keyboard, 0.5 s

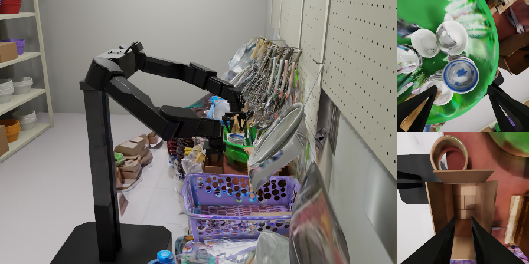R 74 748 1657, 1 98 19, 99 2 -13, 29. L 189 667 1867, 1 98 -20, -69 -14 -71, 98. Camera 853, 0 34 94, 100 0 0

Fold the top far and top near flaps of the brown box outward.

R> d1 r1 q1 l1 z71 L> d7 f11 s2 z2
